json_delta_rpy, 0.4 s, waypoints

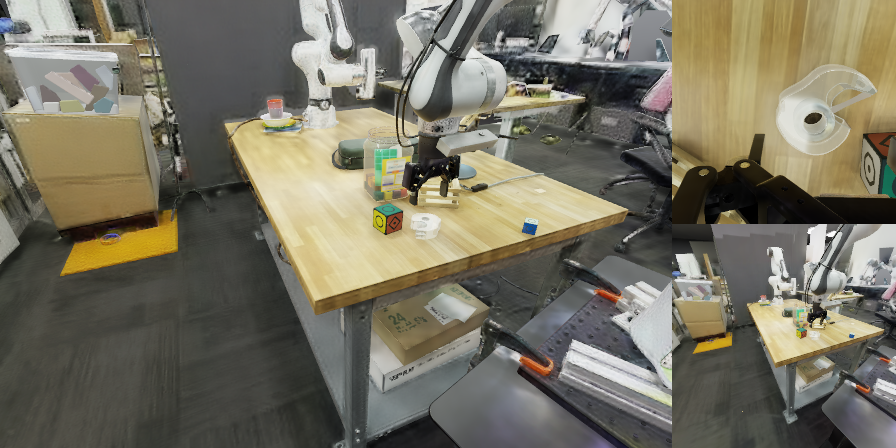R 508 -59 80, -2 1 -100, 15 99 1, 88. Camera 24 560 453, 71 -50 -50, -59 -81 -2

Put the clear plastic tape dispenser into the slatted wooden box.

{"arm": {"position": {"x": 6.0, "y": -2.4, "z": -64.4}, "rotation": {"roll": -0.8, "pitch": -0.5, "yaw": 0.9}}}
